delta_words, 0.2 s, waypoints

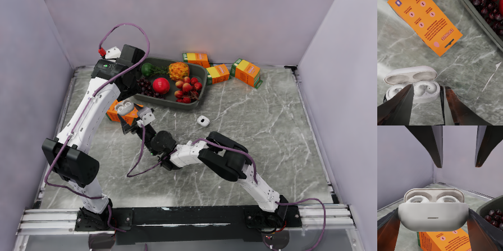R -215 748 529, -60 -40 70, 77 -3 64, 68. L -216 691 566, -33 75 58, 85 -4 53, 31. Camera 961, 1 85 53, 100 -1 0

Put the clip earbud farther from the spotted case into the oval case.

R right 0 close 41 L left 11 up 19 away 5 tipnear 2 cw 5 tipright 1 close 7
